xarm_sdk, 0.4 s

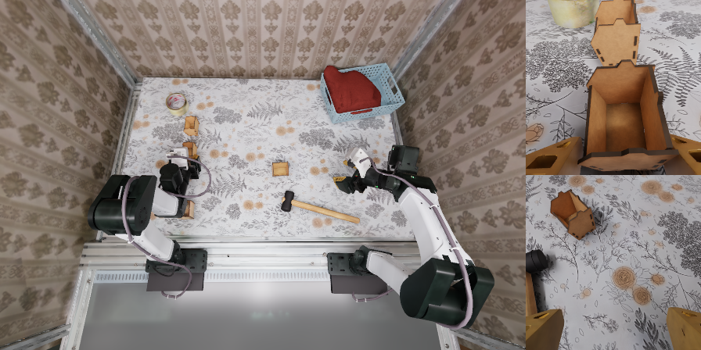R 289 -239 142, 42 62 -66, 82 -58 -2, 65. L 375 309 37, 91 4 -42, 4 -100 0, 50. Camera 23 21 850, 33 0 -94, 2 -100 1
right.set_servo_cartesian([288.7, -239.4, 142.2, -178.4, -48.8, 53.7])
right.set_gripper_position(591)
left.set_servo_cartesian([374.6, 309.5, 36.6, 179.9, -65.3, 2.4])
left.set_gripper_position(461)

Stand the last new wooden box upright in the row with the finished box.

right.set_servo_cartesian([288.8, -239.5, 142.2, -178.6, -48.9, 53.9])
left.set_servo_cartesian([374.5, 309.4, 37.2, 179.8, -65.5, 2.6])
left.set_gripper_position(592)
